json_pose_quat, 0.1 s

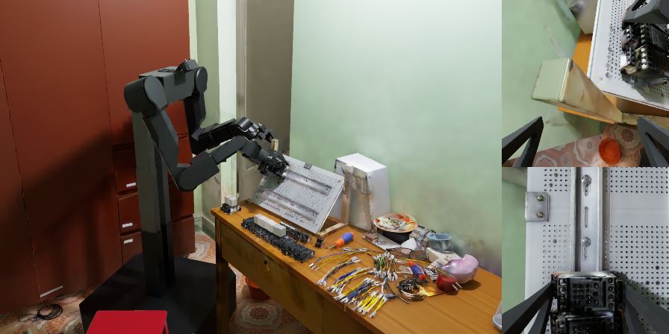R 469 90 169, 73 37 -57, -33 -54 -77, 69. L 373 216 205, 78 -3 -62, -35 -85 -39, 99. Camera 970 -1741 874, -31 89 -34, 94 33 0
{"right": {"position": [0.469, 0.090, 0.169], "rotation": [0.347, -0.822, 0.333, -0.306], "gripper": 0.069}, "left": {"position": [0.373, 0.216, 0.205], "rotation": [0.105, -0.865, 0.252, -0.421], "gripper": 0.099}}

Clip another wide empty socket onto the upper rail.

{"right": {"position": [0.466, 0.092, 0.162], "rotation": [0.346, -0.824, 0.332, -0.301], "gripper": 0.055}}
